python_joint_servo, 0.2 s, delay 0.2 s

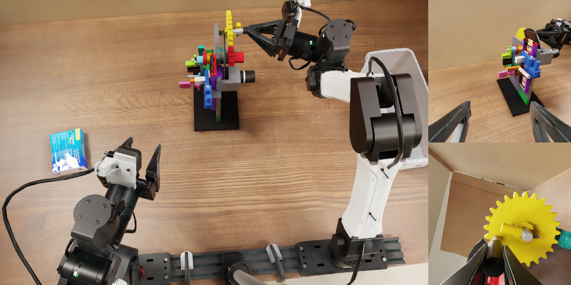R joints 1 124 71 65 -67 86, 494 -81 226, 36 93 8, 26 -1 -97, 15. L joints -20 8 18 -17 0 0, 217 170 243, 93 -34 -14, -34 -94 0, 57. Camera -41 47 891, 37 -2 -93, -8 -100 -1
right.servo_j([0.020, 2.162, 1.238, 1.129, -1.176, 1.499])
right.gripper.move(0.015)
left.servo_j([-0.349, 0.144, 0.309, -0.299, -0.007, 0.003])
left.gripper.move(0.057)

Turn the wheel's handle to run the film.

right.servo_j([0.014, 2.202, 1.318, 1.106, -1.122, 1.514])
right.gripper.move(0.010)
